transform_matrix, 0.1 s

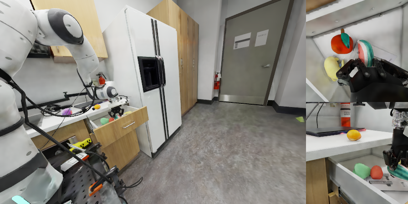R 364 -436 87, 0 4 -100, 23 97 4, 38. Camera -439 -182 449, 71 -63 -30, -69 -71 -13
matrix: -0.973 0.230 0.004 0.364 0.230 0.972 0.038 -0.436 0.005 0.038 -0.999 0.087; gripper: 0.038

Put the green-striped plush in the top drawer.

matrix: -0.973 0.231 0.003 0.370 0.231 0.973 0.000 -0.444 -0.003 0.001 -1.000 0.068; gripper: 0.000
